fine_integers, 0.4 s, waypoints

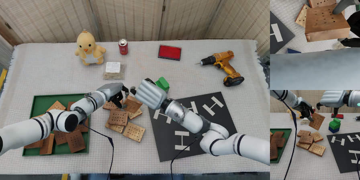R 501 -59 202, 30 23 -93, 43 83 34, 83, tips -23 77 140, -28 147 150, -37 81 95, -41 87 70, -53 92 57. L 470 17 165, -35 -64 -68, 94 -24 -26, 18, tips -3 97 117, 15 116 144, 23 82 97, 37 84 82, 59 86 88. Camera 197 -27 902, 41 1 -91, -3 -100 -2
50061,-5887,20150,7215,27805,4389,8256,-2257,7717,14049,-2783,14694,14988,-3665,8098,9464,-4122,8686,7034,-5337,9152,5743,46955,1700,16481,20097,17353,-10794,1834,-337,9662,11692,1478,11581,14369,2271,8183,9694,3705,8386,8203,5925,8551,8757

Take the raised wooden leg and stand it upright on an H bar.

47294,-3228,22404,5306,29866,5362,8826,-2253,7749,14030,-2792,14659,14989,-3665,8098,9464,-4122,8686,7033,-5337,9152,5743,46954,1712,16482,20089,17360,-10806,0,-336,9659,11699,1478,11520,14344,2271,8183,9694,3705,8386,8203,5925,8551,8757
